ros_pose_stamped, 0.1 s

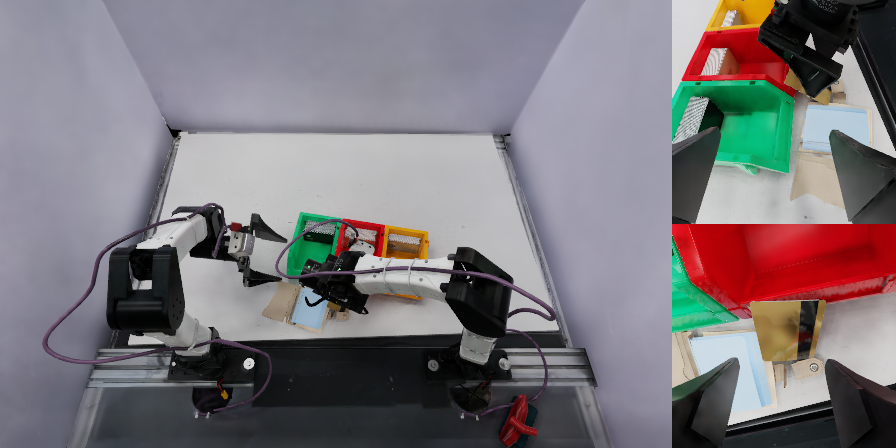R 162 0 60, 43 -7 -90, -38 -92 -11, 69. L 216 146 156, -5 -99 -16, -99 7 -15, 90. Camera -169 17 957, 52 -1 -86, 0 -100 1
right_pose: {position: {x: 0.1620, y: 0.0004, z: 0.0598}, orientation: {x: -0.953, y: 0.204, z: -0.224, w: 0.011}}
right_gripper: {position: 0.0690}
left_pose: {position: {x: 0.2162, y: 0.1458, z: 0.1561}, orientation: {x: 0.482, y: -0.590, z: 0.482, w: 0.432}}
left_gripper: {position: 0.0898}

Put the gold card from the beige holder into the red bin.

right_pose: {position: {x: 0.1597, y: -0.0031, z: 0.0586}, orientation: {x: -0.953, y: 0.200, z: -0.226, w: -0.002}}
right_gripper: {position: 0.0699}
left_pose: {position: {x: 0.2161, y: 0.1458, z: 0.1561}, orientation: {x: 0.483, y: -0.590, z: 0.482, w: 0.433}}
left_gripper: {position: 0.0894}
